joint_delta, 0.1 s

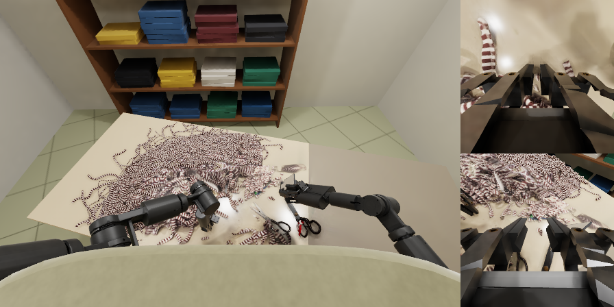R joints -90 64 77 -93 53 49 -40, 544 -224 176, 53 49 -69, 67 -74 -1, 31. L joints -115 -112 149 -31 -13 61 55, 453 112 16, -1 -2 -100, -95 33 0, 9. Torso joints 337. Base. Camera 120 0 944, 64 2 -77, 0 -100 -2

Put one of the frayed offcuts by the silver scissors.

R500500500500500500500501 L500501500498501500500491 B500500500
